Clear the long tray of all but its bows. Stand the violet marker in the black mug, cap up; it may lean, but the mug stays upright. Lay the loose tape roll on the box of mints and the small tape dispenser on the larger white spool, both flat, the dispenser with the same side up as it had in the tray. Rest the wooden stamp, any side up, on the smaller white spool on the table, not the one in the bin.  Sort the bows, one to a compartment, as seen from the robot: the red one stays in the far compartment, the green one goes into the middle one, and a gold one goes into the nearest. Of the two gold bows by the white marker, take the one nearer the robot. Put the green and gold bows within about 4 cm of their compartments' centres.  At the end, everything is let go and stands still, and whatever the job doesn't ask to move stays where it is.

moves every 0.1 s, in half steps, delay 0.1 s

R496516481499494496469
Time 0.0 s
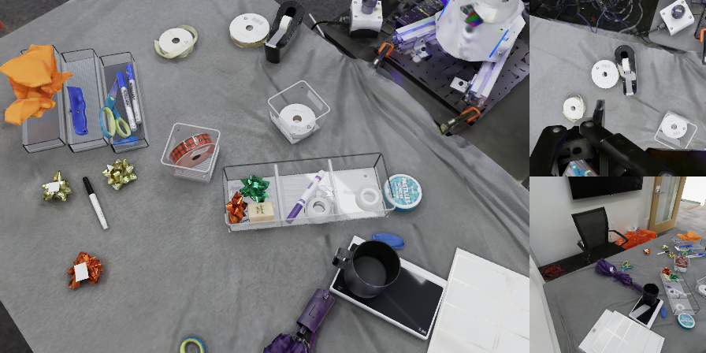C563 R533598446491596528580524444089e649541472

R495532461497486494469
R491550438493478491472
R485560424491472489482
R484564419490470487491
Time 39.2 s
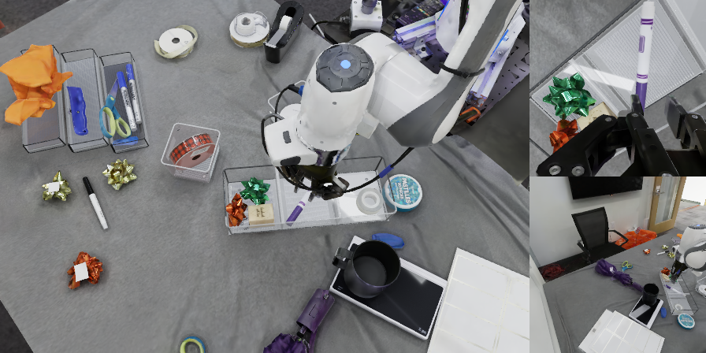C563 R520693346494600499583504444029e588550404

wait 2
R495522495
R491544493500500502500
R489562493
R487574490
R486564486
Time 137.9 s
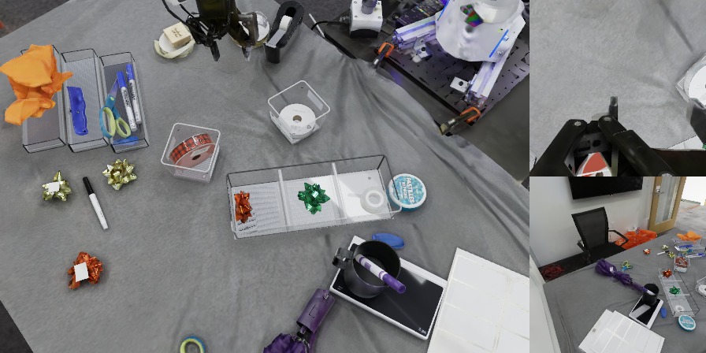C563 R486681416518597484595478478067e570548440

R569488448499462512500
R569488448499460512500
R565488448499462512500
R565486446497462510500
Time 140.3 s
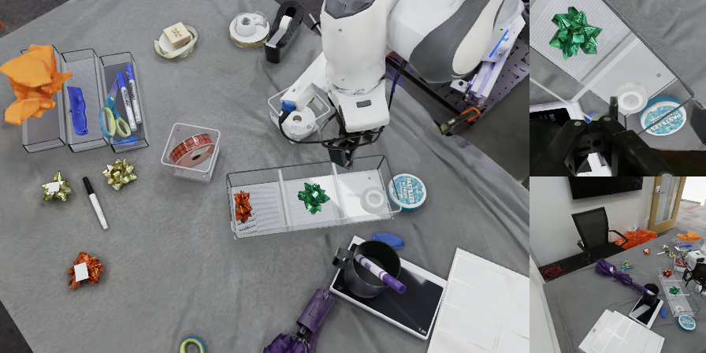C563 R546686360518598488560498580067e591539427

R520532456493478505500
R512526465494482503500
R508520471496484503500
R503516474496486503500
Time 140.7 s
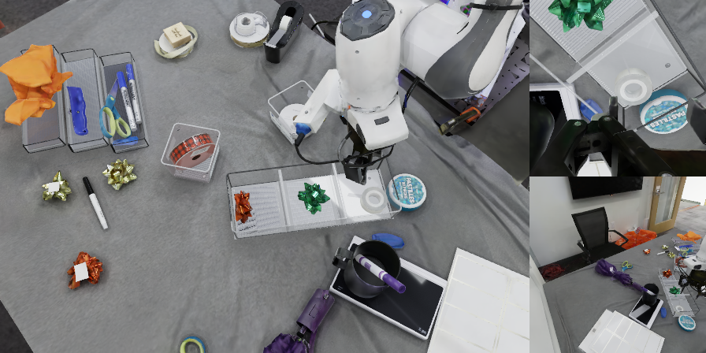C563 R551690356519597488552500585067e589540424

R499514474496488503500
R499514474498488504500
R499516474498490504500
R497516473497490506500
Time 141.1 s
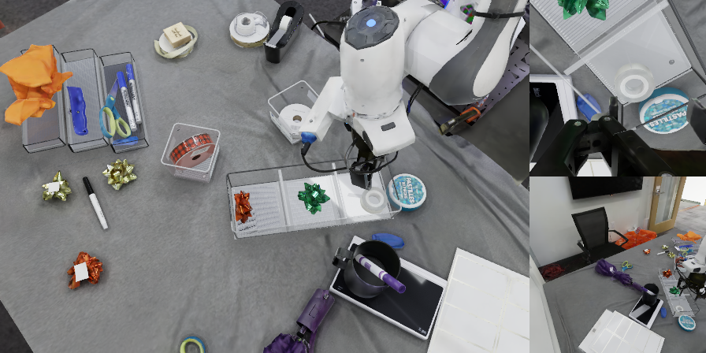C563 R553691354519597488549501587067e588541423

R495514475496490503500
R493510479498492504500
R488506480498494504500
R486502482
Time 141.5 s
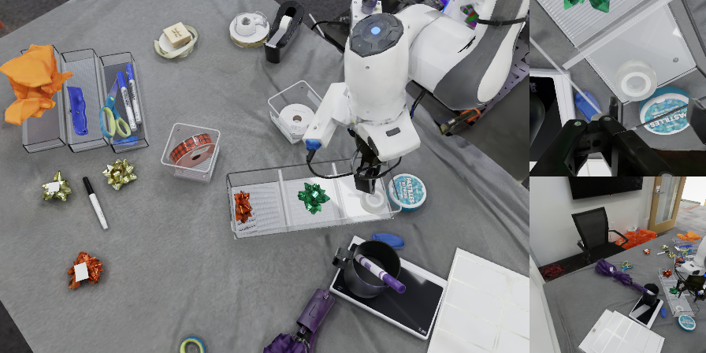C563 R554693353519597488546502589067e587542422

R486502482
R486500482
R490502485
R493502489
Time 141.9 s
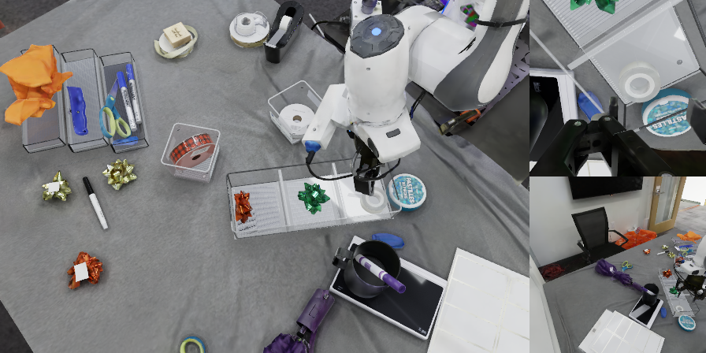C563 R553693352518598488545503589067e587542422

R497502494
hold
hold
hold
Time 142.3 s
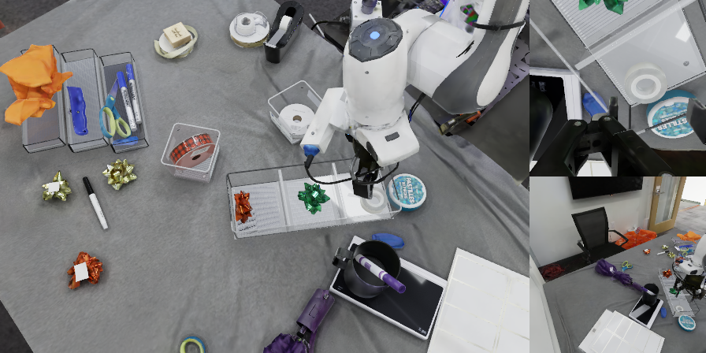C563 R552693351518598487544504590067e586543421

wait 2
R500518498502498500500
R503536494502496502500
R503548492
R505554491
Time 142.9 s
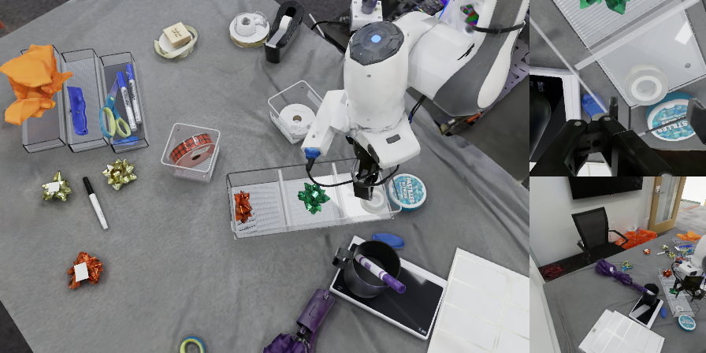C563 R553696350517598488542504591067e584544420

R505550495
R502544496
R500534498
R498526498
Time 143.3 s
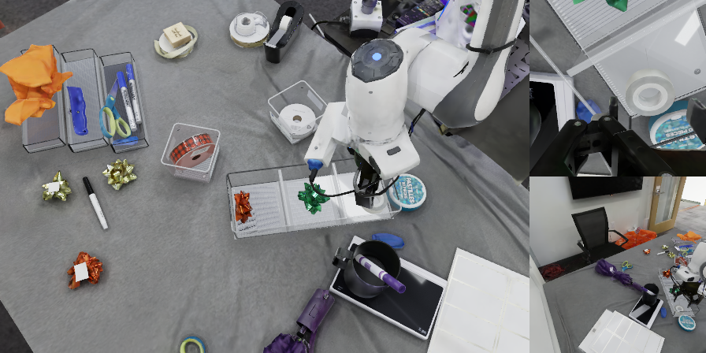C563 R554703350518598488541504591067e580548417

R498522500
R500520500
R500518500
R500518500
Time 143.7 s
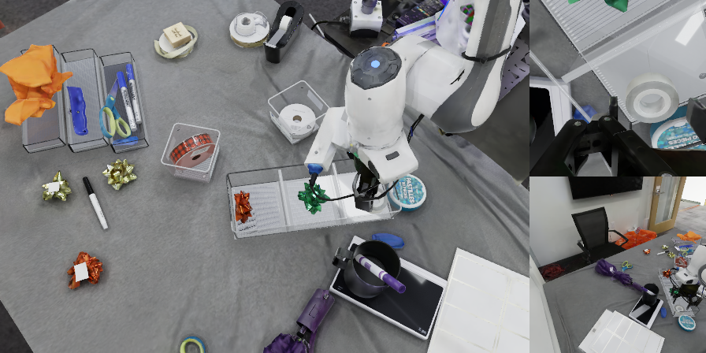C563 R555705349518598488541504591067e578549415

R500518502
R500518502
R500518502
R500518502
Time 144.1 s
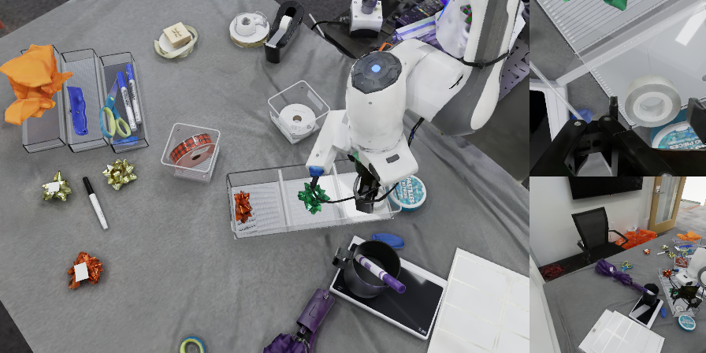C563 R555708349518598488541504591067e577551414

R500518502
R500516502
R498512502
R496508501
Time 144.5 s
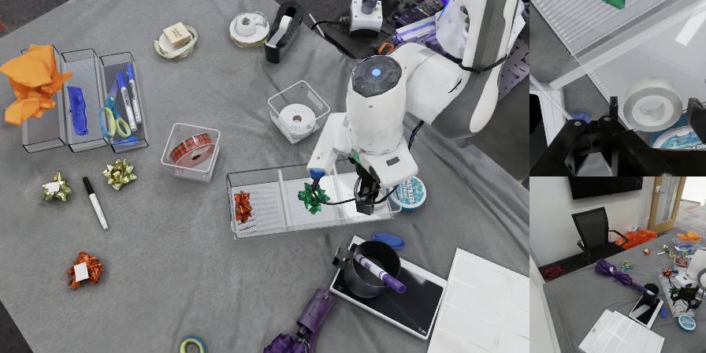C563 R556709349518598488541504591067e576552414

R496504501
R496504501
R498502502
hold
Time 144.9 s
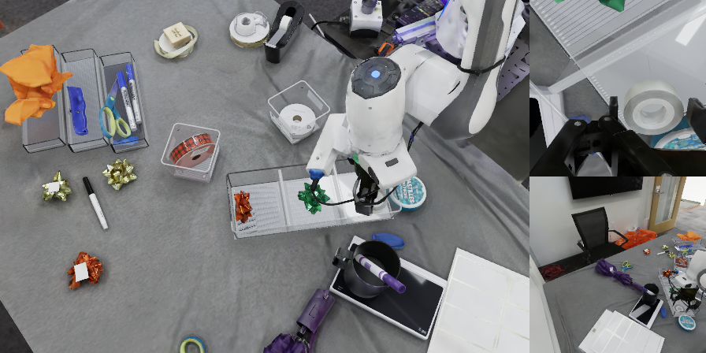C563 R555710349517598488542504591067e576552413

R500502502500500500460
R500500500500498500460
R500500500500498500460
R500500500500498500460
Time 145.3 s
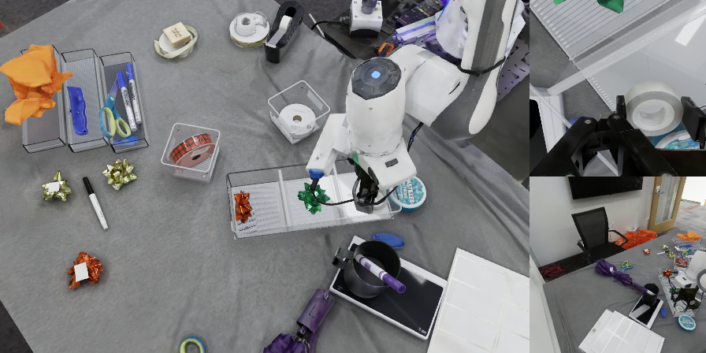C563 R555710349517598488542503591053e576552413

R500500500500500500460
R500500500500500500460
R500500500500500500460
hold
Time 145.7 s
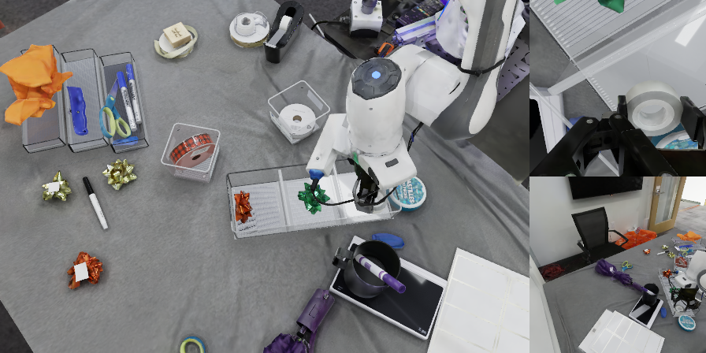C563 R555710349517598488542504591053e576552413

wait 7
R500490502
R498478504
R498464504
R497450506
R499422510
R504400515
R516398518502508496490
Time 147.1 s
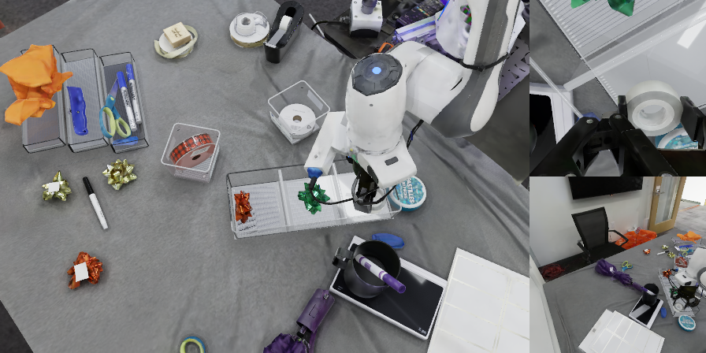C563 R553705348516598488542505591053e579549415

R525406523504514497490
R533430526506530499490
R537450529510542499490
R537466527510552499490
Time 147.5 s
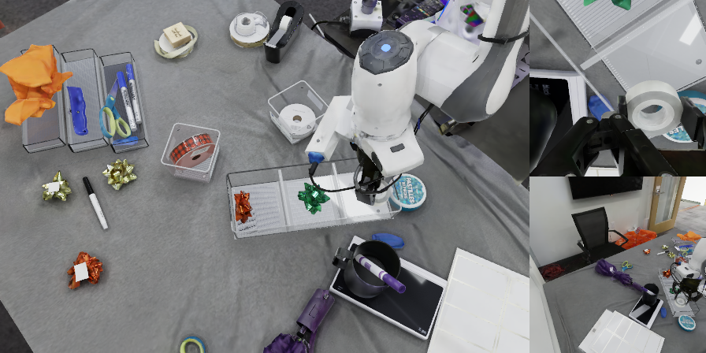C563 R554696348514598487549504587053e585544419

R534474522510556499490
R530478522508558501490
R524480519506558503490
R522480519505558505490
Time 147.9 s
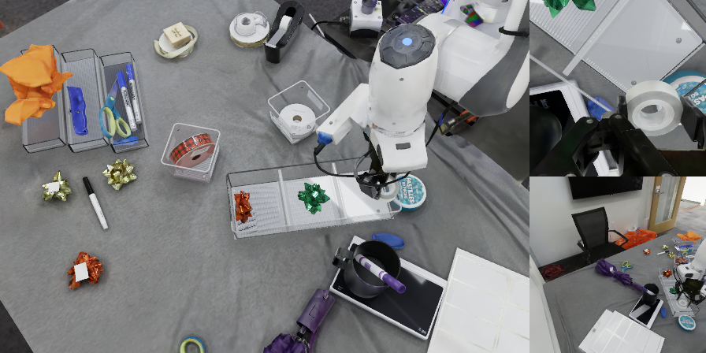C563 R558694349511599489573499569053e590542419

R522482519505560505490
R522482519503560504490
R522482519503558506490
R520482521503558506490
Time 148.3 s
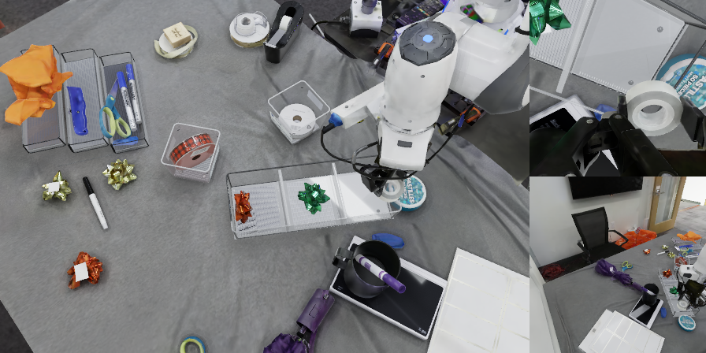C563 R560693349507599489590499544053e594541418

R519482523503558506490
R519484523501558506490
R521484523501558506490
R521486523501558506490
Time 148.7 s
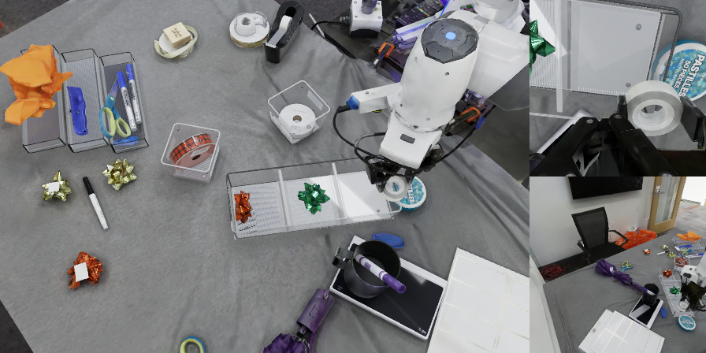C563 R563693350501599489599501516053e597540418

R524486521499558506490
R524486521499558506490
R524486521498556504490
R526486521498556504490
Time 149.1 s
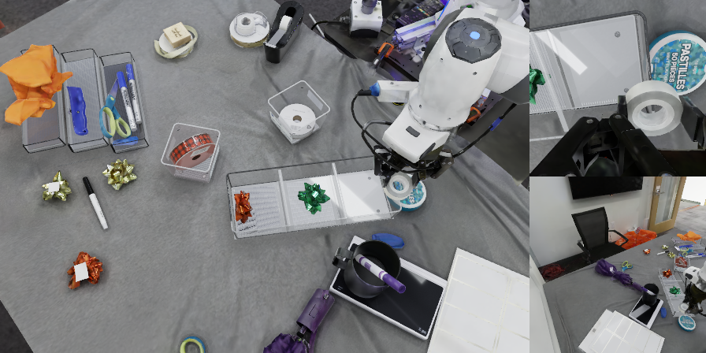C563 R565693351495599490599503487053e600539417

R526486521496558503490
R526488521495558505490
R528488520493558505490
R530490520494558503490
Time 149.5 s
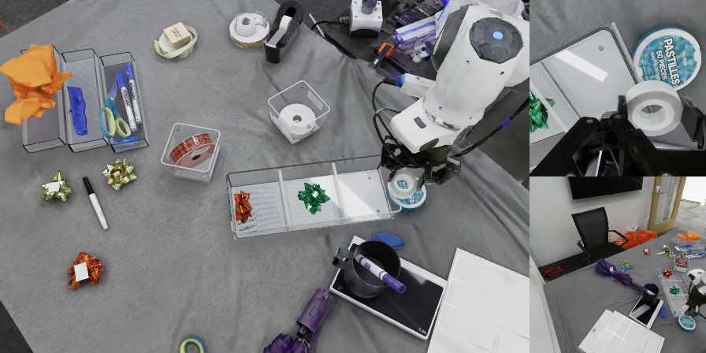C563 R568693351490599490591506460053e603539416

R530490520492556503490
R524490517494542501490
R524490517494538501490
R524490517494538501490
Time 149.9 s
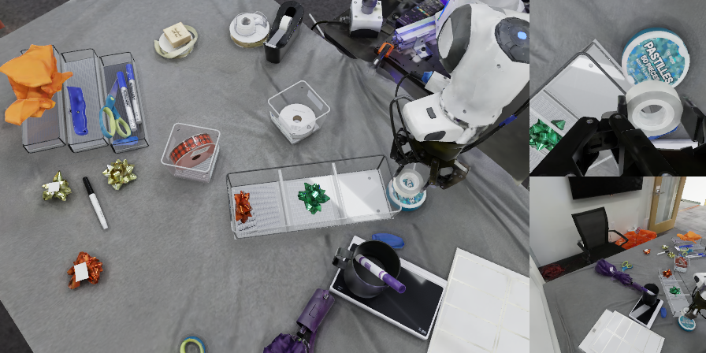C563 R571694352485598490579506439053e607538416

R522492517494536501490
R522492517494534499490
R522494517492532499490
R516494516494522499490
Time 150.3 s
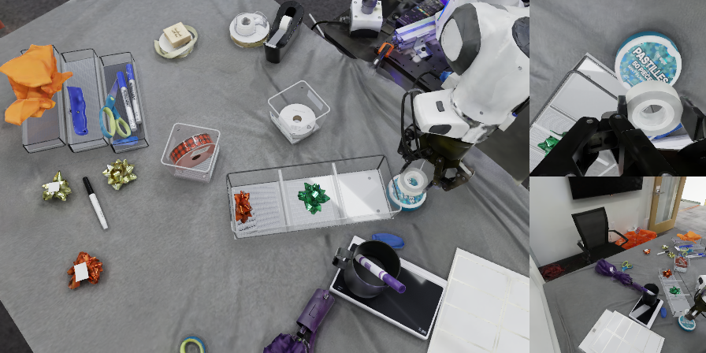C563 R573693352482598490568505427053e609538415

R512496516496514498490
R508496513498508498490
R506496513
R506496513
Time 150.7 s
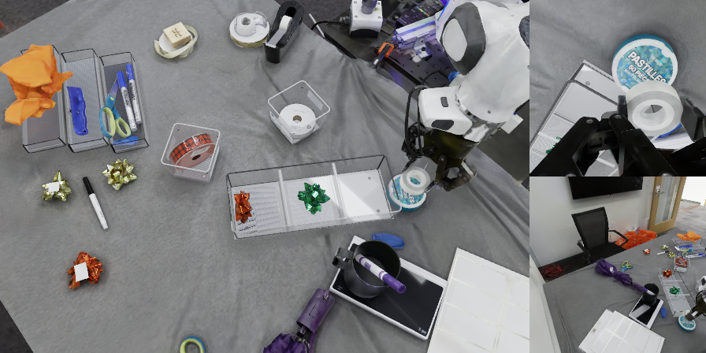C563 R574693353481598490564504423053e610538415

R506496513
R507496511
R505494507
R503494504
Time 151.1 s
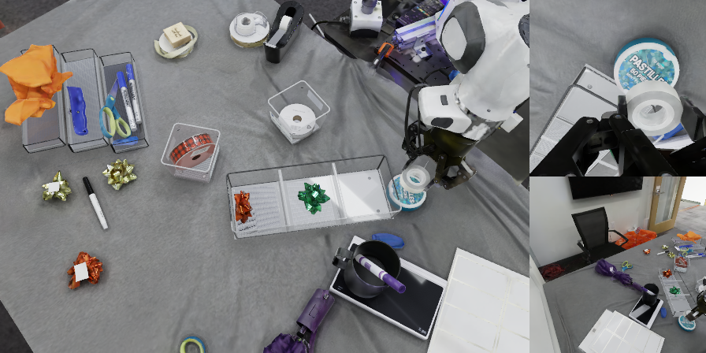C563 R574694354481598490563504422053e610538416

R502494502
hold
hold
hold
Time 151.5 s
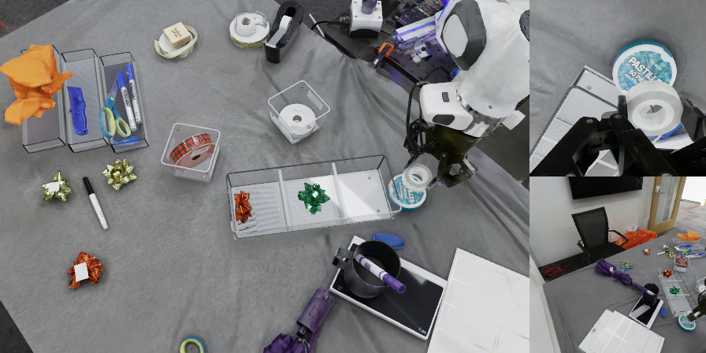C563 R575693354482598489563503422053e609537417

hold
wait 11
R500520498
R500536498
R498538498
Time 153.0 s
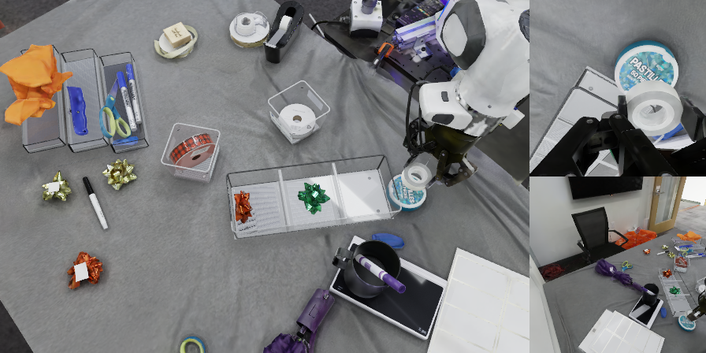C563 R575694355482598491563504422053e610538416

R499544494
R499546490
R500544486
R500536486
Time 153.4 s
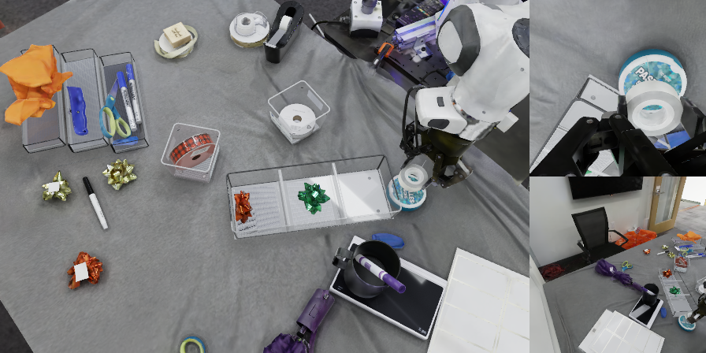C563 R574698356482598491563505423053e610540411

R502532486
R504528486
R506526487
R506526487
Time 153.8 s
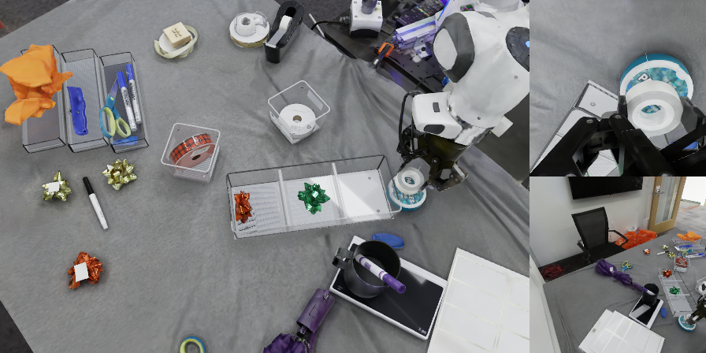C563 R574702357482598492563505423053e610543406

R506526487
R506526485
R506520485
R506516485
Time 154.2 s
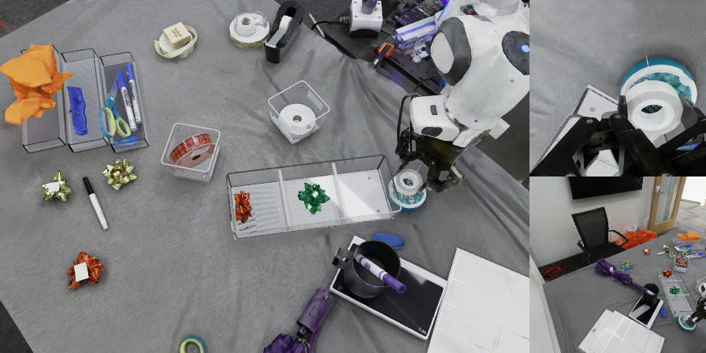C563 R574704357482598492564505423053e611544404

R506512485
R506510485
R508508485
R508508485
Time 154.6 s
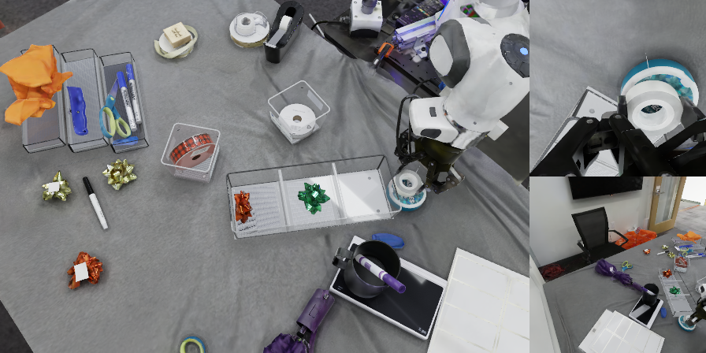C563 R574704356482598491564505423053e611545402

R505508489496502500515
R503506492498502500515
R500504496500502500515
R500502498500500500509
